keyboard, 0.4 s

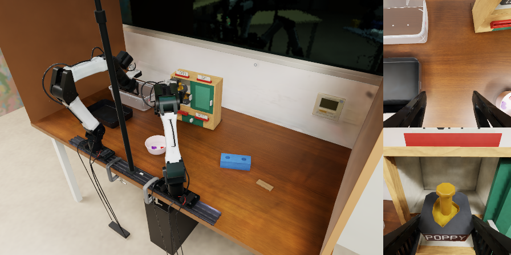R -72 691 1336, 46 5 89, 89 0 -46, 60. L -315 670 1292, 27 87 41, 83 1 -56, 56. Camera 901, 0 57 82, 100 1 0

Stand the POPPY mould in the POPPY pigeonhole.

R> d7 r5 w14 k3 j2 x41
